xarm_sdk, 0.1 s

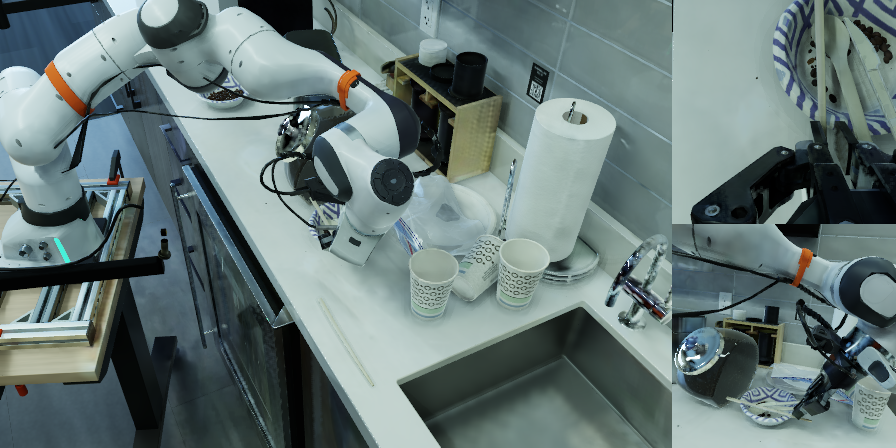R 585 -152 56, -16 52 -84, 95 32 1, 15. Camera 506 -1091 921, 5 76 -65, 100 -6 0
arm.set_servo_cartesian([584.8, -152.4, 55.7, 179.1, -33.0, 108.9])
arm.set_gripper_position(140)

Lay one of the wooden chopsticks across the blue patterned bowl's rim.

arm.set_servo_cartesian([583.2, -162.6, 89.1, 179.6, -32.0, 108.7])
arm.set_gripper_position(139)
